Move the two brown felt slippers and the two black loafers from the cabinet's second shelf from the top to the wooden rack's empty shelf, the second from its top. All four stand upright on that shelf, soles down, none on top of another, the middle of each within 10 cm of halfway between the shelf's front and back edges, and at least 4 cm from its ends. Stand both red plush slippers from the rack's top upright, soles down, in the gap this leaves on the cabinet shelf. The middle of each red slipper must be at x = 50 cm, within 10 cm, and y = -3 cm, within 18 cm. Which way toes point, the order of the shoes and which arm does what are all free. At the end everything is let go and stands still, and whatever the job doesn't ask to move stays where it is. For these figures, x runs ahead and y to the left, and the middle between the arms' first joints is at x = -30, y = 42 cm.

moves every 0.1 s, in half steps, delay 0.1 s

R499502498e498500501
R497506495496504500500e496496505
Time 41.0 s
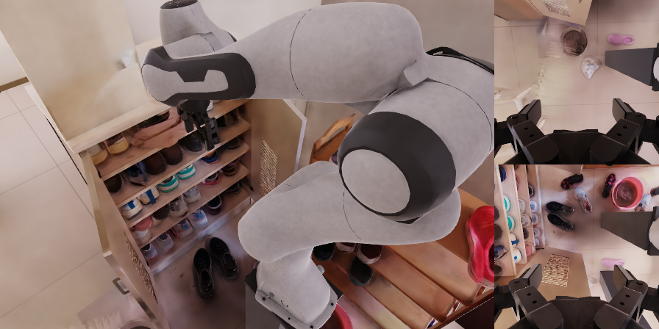C548 R468644396500600497565498424085e546557309 L354641293500600501567501426085e434557206

R494512490489510502500e490494510
R489518485483516503500e482488517
R485520486480520502500e475486521
R482522481476524502500e471484526
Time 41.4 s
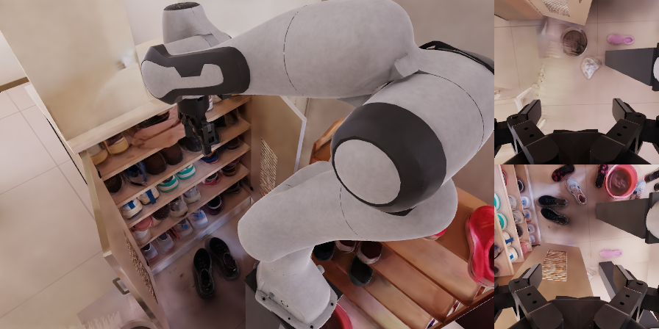C548 R467647393498599489558492419085e544556312 L354641293500600501567501426085e434557206

R476526475471528503500e467484531
R472526472467532503500e463484535
R468526472464536502500e460482542
R463524473460540502500e458484547
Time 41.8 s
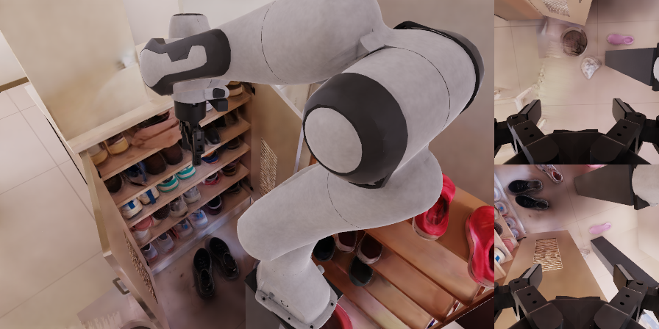C548 R462653387491594468539474412085e537552318 L354641293500600501567501426085e434557206

R457524474457544502500e456486551
R451522475454546501500e452488558
R445518481452548500500e452492560
R442514487449550500500e450494566
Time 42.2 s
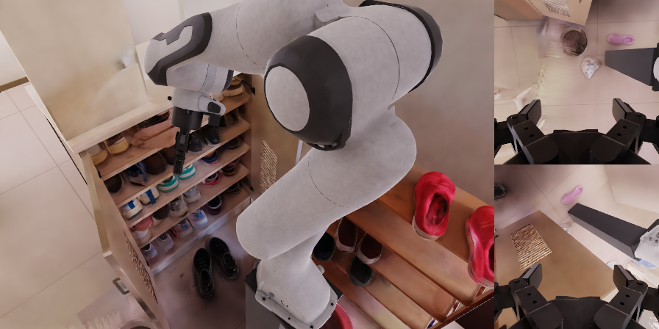C548 R453658381476580445509445417085e528550329 L354641293500600501567501426085e434557206

R439512498446552499500e451500570
R435510508443554498500e450504573
R433510520442556496500e452510576
R434510534441556497500e453516578
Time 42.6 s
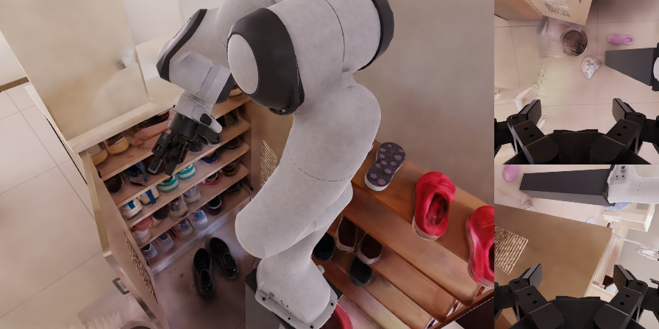C548 R438661381447551432476414455085e517550346 L354641293500600501567501426085e434557206

R437512546442556499500e457520581
R441518562439556498500e458528582
R447524577439556498500e460534586
R454530589438556501500e462540587
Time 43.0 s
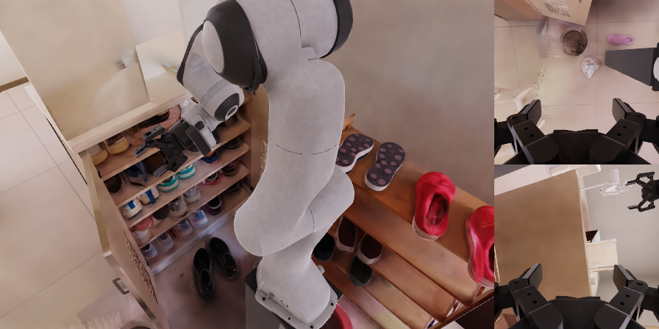C548 R427664391424526441466406503085e509555360 L354641293500600501567501426085e434557206

R465536599439558503500e468544581
R479544607442556504500e472550579
R492554613445556504500e475554577
R505562617446554506500e479560575
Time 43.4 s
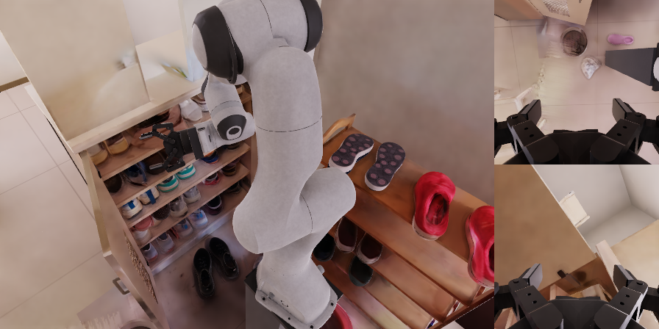C548 R421672412404505472480420556085e503564377 L354641293500600501567501426085e434557206

R522572617448554510500e482564573
R537580615450554510500e487566570
R549584608455552510500e492566562
R562588598459550510500e494566554
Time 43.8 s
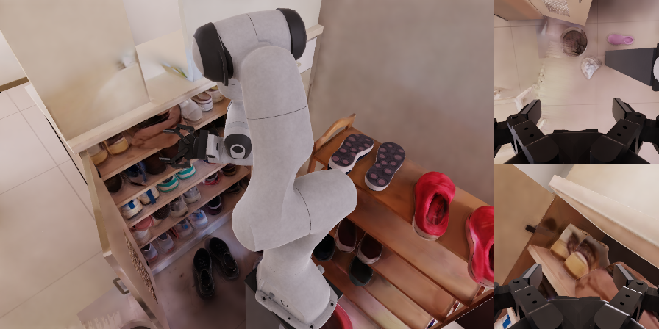C548 R427688437401496513513448584085e500577392 L354641293500600501567501426085e434557206

R571588591462550510500e497566550
R581592580467548510500e498568545
R586590568471546510500e501566541
R590586559474542511500e502564536
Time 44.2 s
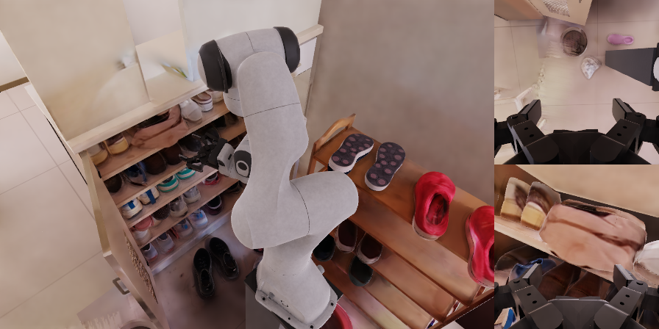C548 R444707455413497549548474584085e500591402 L354641293500600501567501426085e434557206

R590582547477540509500e504560530
R588576537482536508500e503556526
R582568526483534507500e503552521
R576560519488530507500e504546519
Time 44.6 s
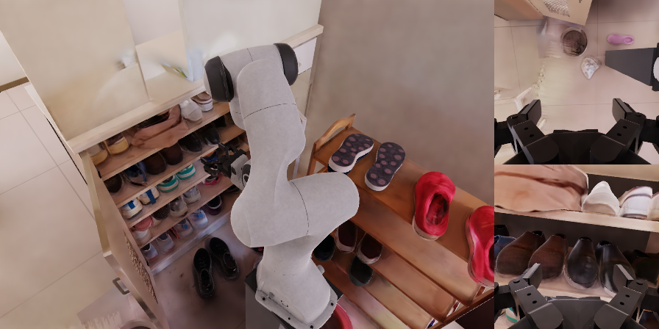C548 R463724464430503572571491569085e501603409 L354641293500600501567501426085e434557206

R567552512489526504500e505540513
R558542508491520505500e504534511
R548534507493516504500e503528510
R534524503497512502500e501522506
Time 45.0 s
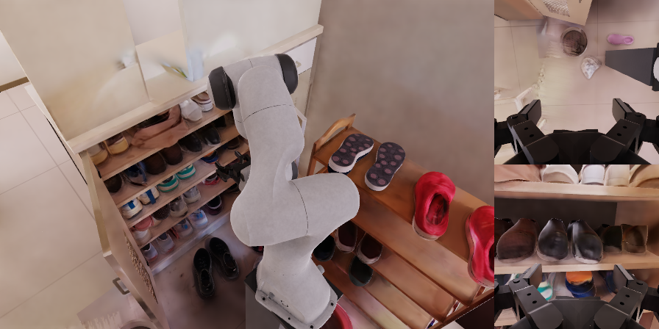C548 R477734466444507583583499556085e502610411 L354641293500600501567501426085e434557206

R519514501498506501500e500514504
R505504501e501506502
hold
hold
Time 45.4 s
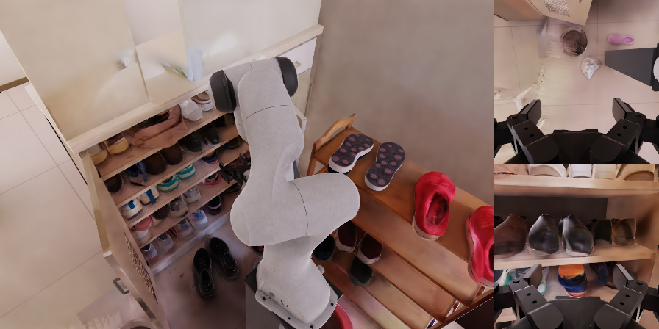C548 R480736467447507585585500553085e502613412 L354641293500600501567501426085e434557206

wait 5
R487500526
R473500553500496500500
R470500557e532498507
R470502552499494498500e543500510
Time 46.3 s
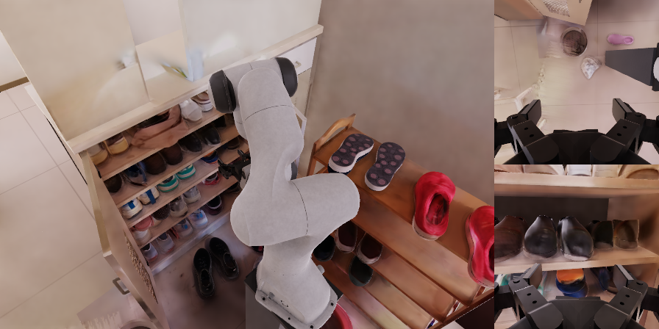C548 R477736473446507584584500554085e503613412 L354641293500600501567501426085e434557206

R477500552500496500500
R474498563500494500500
R459502561e515512505
R461504557500494500500e523516508
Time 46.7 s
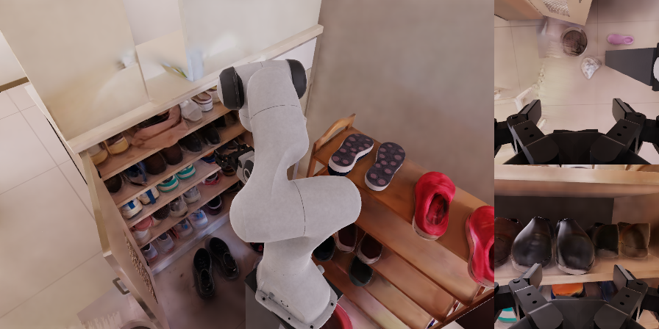C548 R471736485443507582582500557085e508614414 L354641293500600501567501426085e434557206

R475500561
R472502560
R450502554
R461502536e509516504
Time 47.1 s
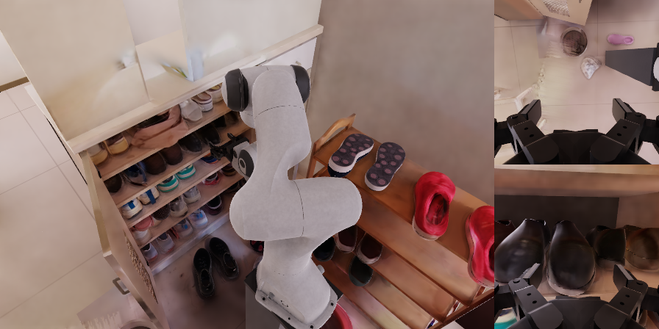C548 R465736497441507580581500559085e511617415 L354641293500600501567501426085e434557206

R478502529499498498500e525514507
R487502526
R476500530500496500500
R461502525498494501500
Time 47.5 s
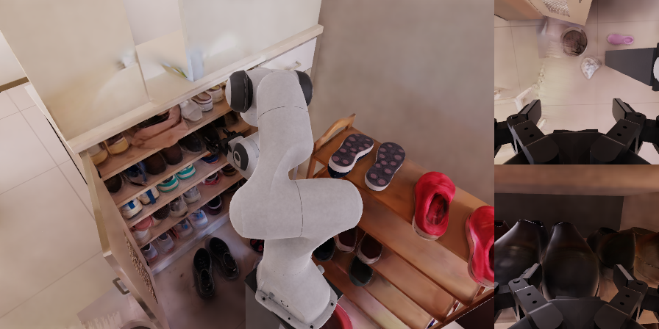C548 R460736504440507580580500560085e512620415 L354641293500600501567501426085e434557206

R467502524e504518502
R478502526500496500500e514520504
R484500521
R486500512
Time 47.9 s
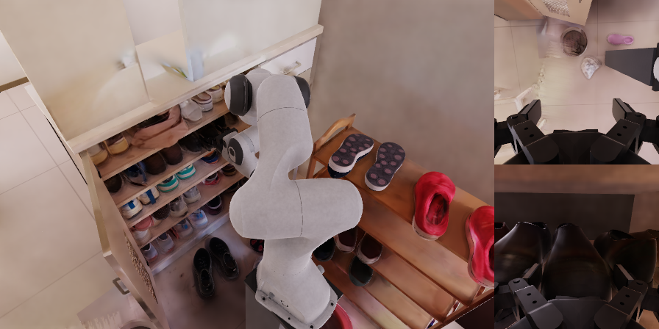C548 R454736509437507578578500563085e512623416 L354641293500600501567501426085e434557206

R487500505500498500460
R490500503500498500460
R493502504500500500460e513508502
R496502505500500500460e515508503
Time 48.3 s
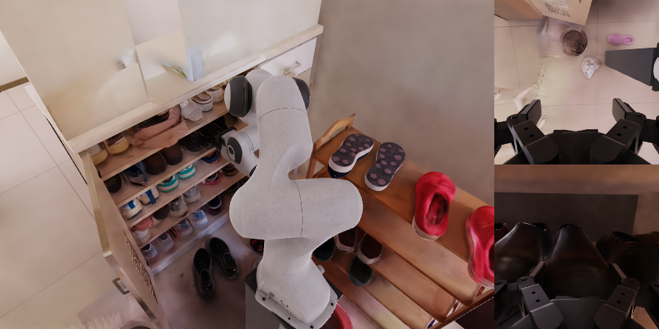C548 R452736510436507577577500564074e512624416 L354641293500600501567501426085e434557206

R504492491500502500460
R514484476500504500460
R514480473
R510476481501504502490
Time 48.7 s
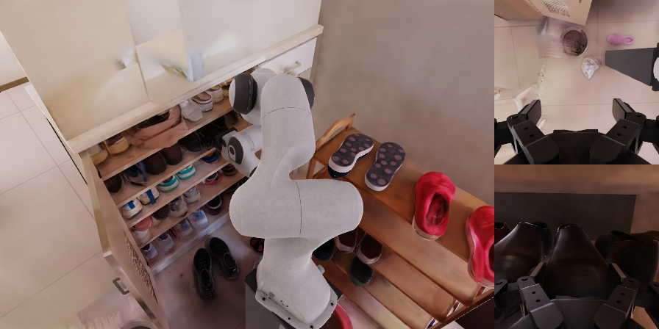C548 R454735508437508577578500563073e515622416 L354641293500600501567501426085e434557206

R501484495
R501496497500502500460e512496500
R505510497498502497460e512504500
R507518496495502496460
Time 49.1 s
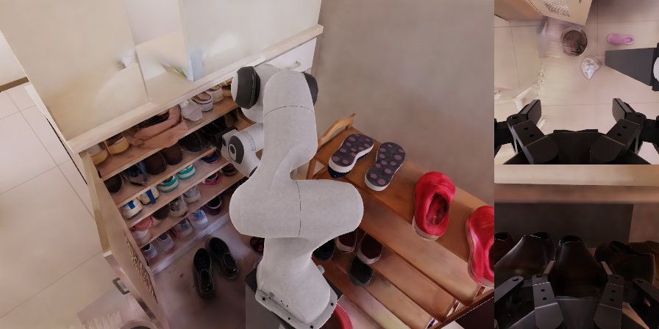C548 R454729507437504578578500563044e516618416 L354641293500600501567501426085e434557206

R509524495494502494460
R509530495493502492465
R511532491491504492473
R500500500500500500500
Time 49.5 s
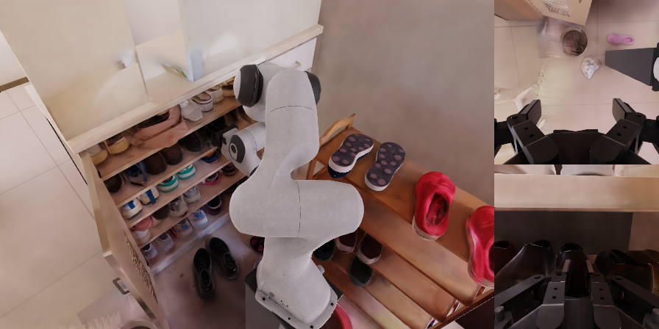C548 R454726507437501577577501563009e518618416 L354641293500600501567501426085e434557206

R500500500500500500509
R495500499500500500516
R496500498500500500516
R496500498500500500508
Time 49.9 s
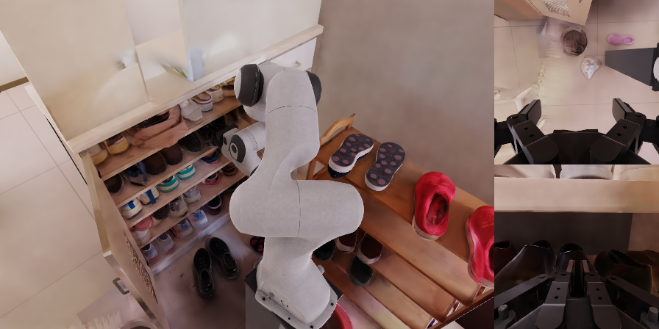C548 R454726507437501578578501563014e518617415 L354641293500600501567501426085e434557206

hold
hold
R498496497500500500540
R500494496500500500540
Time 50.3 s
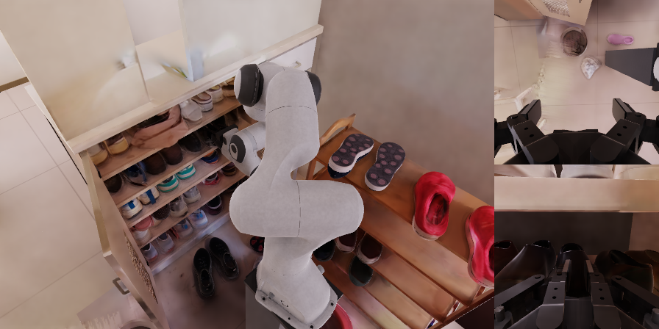C548 R454727507437501577577501563019e518617415 L354641293500600501567501426085e434557206

R507492492500500500540
R511492487500500500540
R526500464499504498540
R538504446498506497540
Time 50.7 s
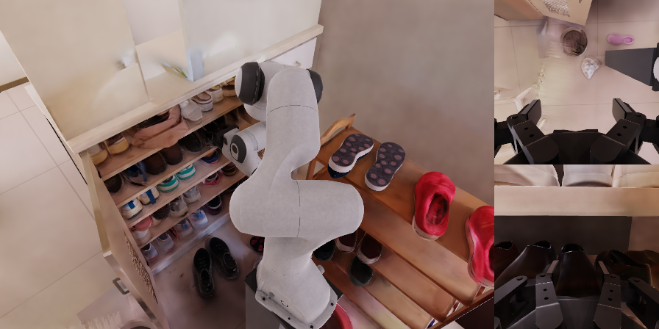C548 R455726504437502578578501563049e519616415 L354641293500600501567501426085e434557206

R533502453497506499532
R529508458499508498524e529492497
R525520460498508497516e528504500
R529526451497510499507
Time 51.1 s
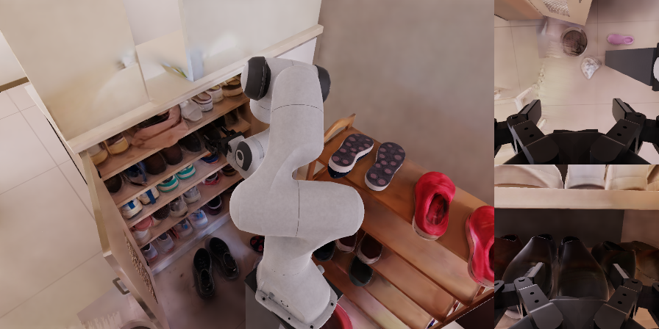C548 R462728495441505580580500559081e523613415 L354641293500600501567501426085e434557206

R520512475
R512508484500504500500
R508512482499502498500
R514516476498504497500
